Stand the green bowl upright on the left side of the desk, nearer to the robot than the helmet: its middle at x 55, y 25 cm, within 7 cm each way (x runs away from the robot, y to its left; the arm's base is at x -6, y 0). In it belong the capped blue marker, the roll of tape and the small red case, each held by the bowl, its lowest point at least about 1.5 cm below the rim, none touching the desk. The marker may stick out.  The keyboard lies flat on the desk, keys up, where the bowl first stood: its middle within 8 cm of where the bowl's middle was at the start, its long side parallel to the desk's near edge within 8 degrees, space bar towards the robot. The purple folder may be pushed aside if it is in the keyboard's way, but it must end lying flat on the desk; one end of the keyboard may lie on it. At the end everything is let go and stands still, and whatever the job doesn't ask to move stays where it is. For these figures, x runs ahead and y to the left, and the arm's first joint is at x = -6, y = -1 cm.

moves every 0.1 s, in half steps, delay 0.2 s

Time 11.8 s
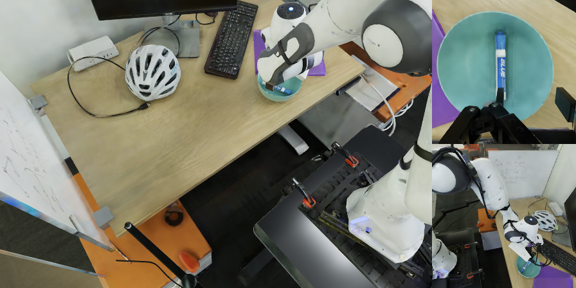C562 R552723431507599513458515411064e577576349

R515564507506500498500
R510554515507500500500
R501534516506500501500
R495520513
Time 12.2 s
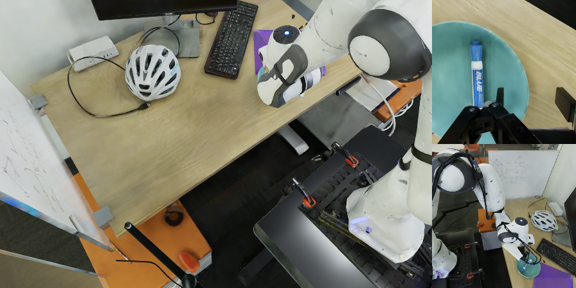C562 R553732424509598515459517411064e573579349

R490510510
R490504510
R490504507
R493504507
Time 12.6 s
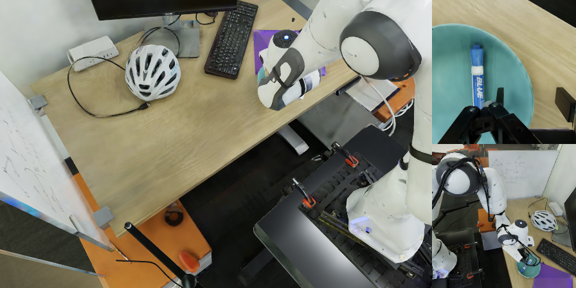C562 R554735425510598515459518411064e571581352

R495504506
R498504504
R498504501
hold
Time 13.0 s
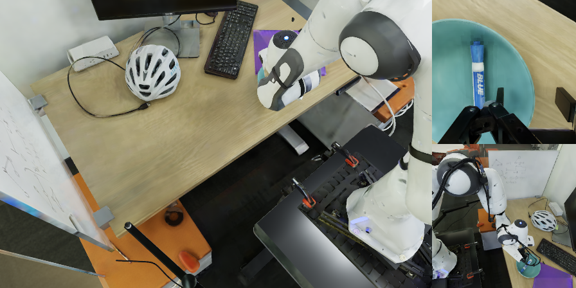C562 R553735426509598517459519411064e571581352

hold
hold
hold
hold
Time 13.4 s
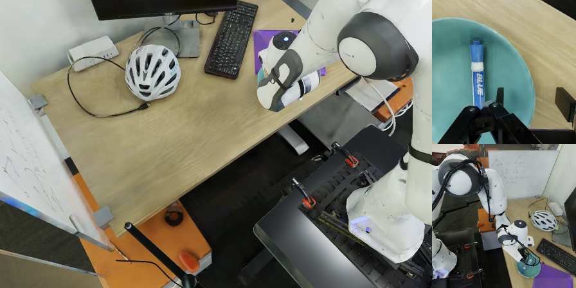C562 R553735426508598517458519411064e571582352

R500498500500500500460
R500498500500500500460
R500498500500500500460
R500498500500500500460
R500498500500500500460
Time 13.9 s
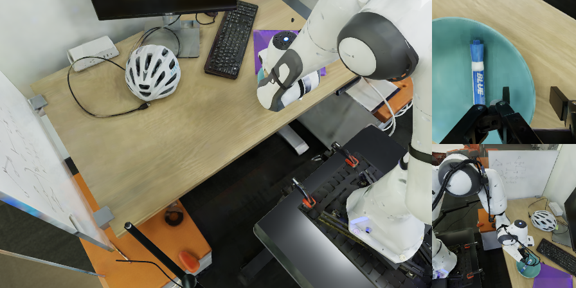C562 R553735426508598517458519411047e571582352

R500498500500500500467
R502498499500500500476
R502498499500500500485
R502498499500500500495
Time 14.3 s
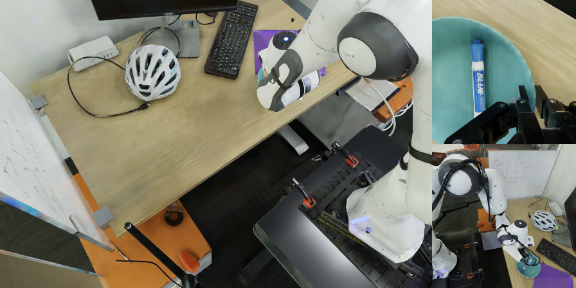C562 R553735426508598517458519411011e571582352

hold
hold
hold
hold
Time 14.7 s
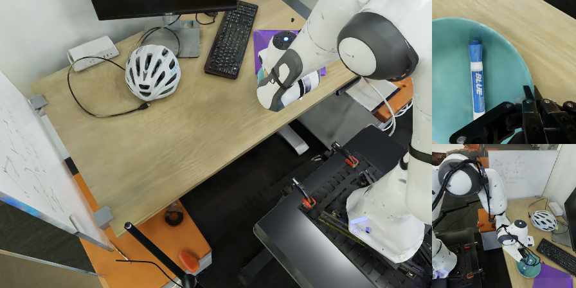C562 R553735426508598517458519411004e571581352

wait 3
R496486498
R491472494
R472446488
R455426478500502500497
R417420458497506500497
R387422443497508500497
R360446432497510500497
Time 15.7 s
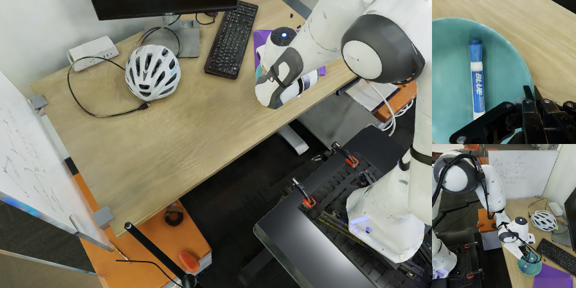C562 R549730426508598518457520412004e571579348

R344466431499512498497
R339486434499514496497
R340496441501514494497
R340504449503516493497
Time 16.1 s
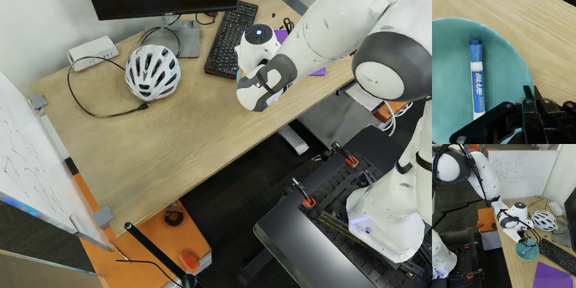C562 R528722415506599516452517414004e569576338

R336510451503516493497
R332514451501516492497
R329516451503516493497
R325518449503516493497
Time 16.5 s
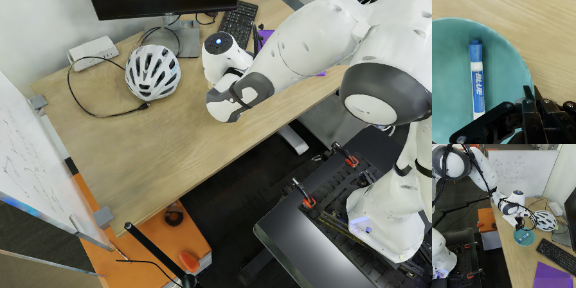C562 R503720404507599515446516418004e562580332

R324518447503516493497
R323520446503518493497
R321520447503518493497
R320524445501518494497
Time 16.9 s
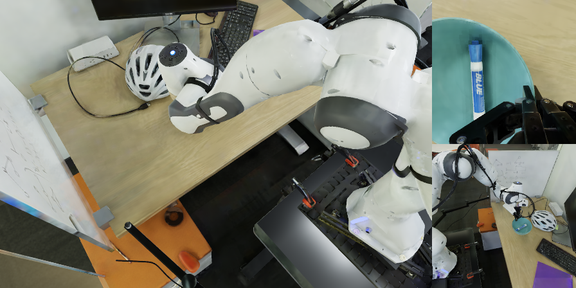C562 R482720396509599514441517421004e553587328

R319526446501516494497
R328542449501514494497
R339556454504512495497
R385556471502510496497
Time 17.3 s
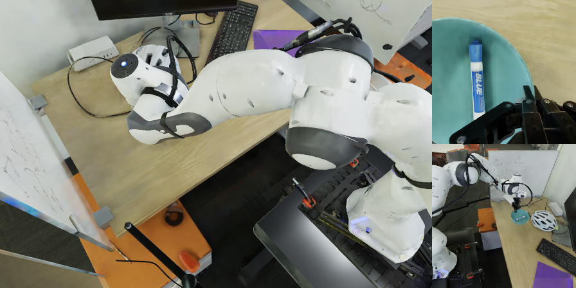C562 R457719386511599513434517427004e544600326

R416576485502506496497
R439588494
R459584497
R472578498
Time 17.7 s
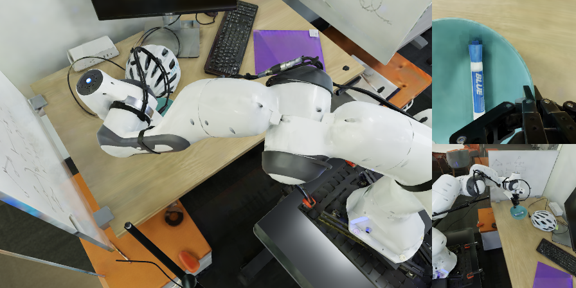C562 R438724379512598513431518430004e536620328

R483556497
R489534495
R494516495
R497508492
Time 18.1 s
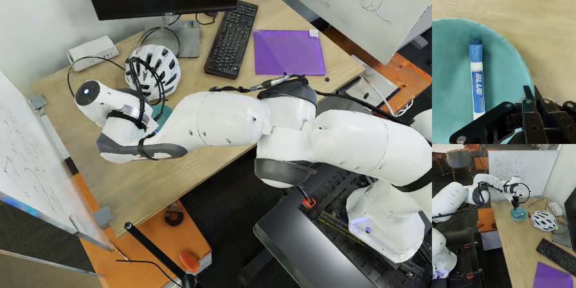C562 R433735380513598514431519430004e534635332

R501508492
R503512491
R503514493
R502512496
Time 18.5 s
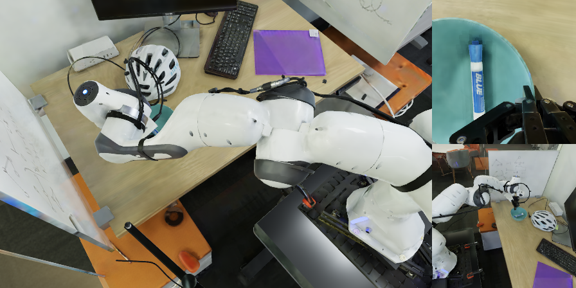C562 R433735379513598514431519430004e534638332

R502506499
R502504499
R502504499
R502504499
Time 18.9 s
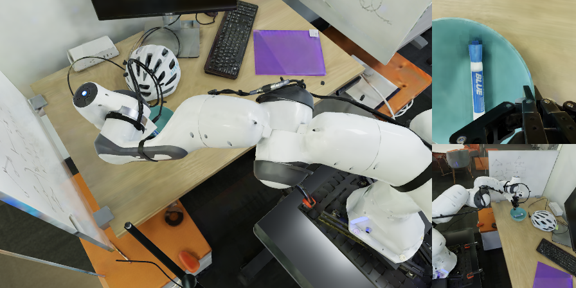C562 R433736379514598513430519431004e534640333

R502504499
R502504499
R502504499
R502504499
R503504500
R503504500
R503504500
R502504499
R503504500
R503504500
R503504500
R503504500500500500540
R503504500500500500540
R501504502501500502540
R496492505501500502535
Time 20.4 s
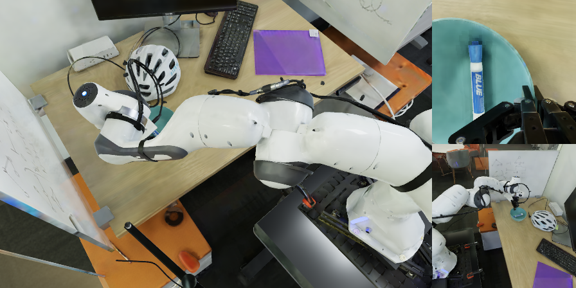C562 R433736379514598513430519431006e534640333

R493484505503500500526
R495480503503500500517
R495480503503500500509
R498484504
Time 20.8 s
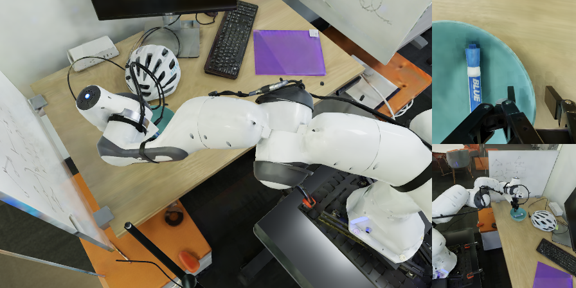C562 R433738378514598513430519431045e534640333

R501490502
R503496500
R504500499
R506502498
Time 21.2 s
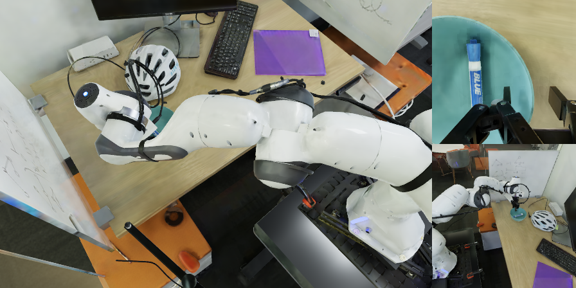C562 R432736379513598513430518431050e534640333

R506502498
R506502498
R504488499
R504472499
R504440499
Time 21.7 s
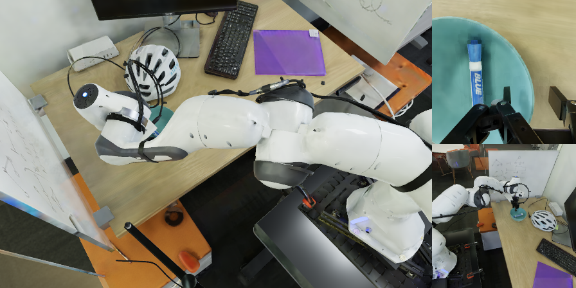C562 R432736379513598514430519431050e534640332

R505414497
R533396477498502497506
R562388456499504496506
R608424427501508492515
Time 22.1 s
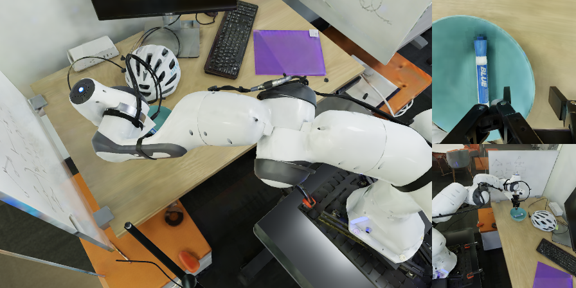C562 R432731379513598515430520431050e534636332

R642460403503510491510
R684518386502510486516
R733582383501510477508
R768644388501502473511
